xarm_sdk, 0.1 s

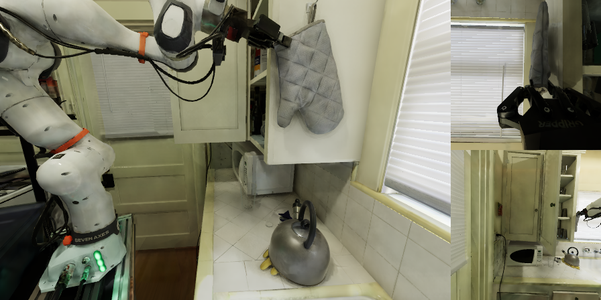R 537 -220 698, 87 -35 -34, 37 93 0, 40. Camera 166 -644 546, 41 88 -24, 91 -42 -2
arm.set_servo_cartesian([537.3, -220.2, 698.1, -179.6, 70.2, 158.5])
arm.set_gripper_position(384)

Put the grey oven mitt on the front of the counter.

arm.set_servo_cartesian([535.6, -218.7, 699.0, -180.3, 70.1, 157.8])
arm.set_gripper_position(4)
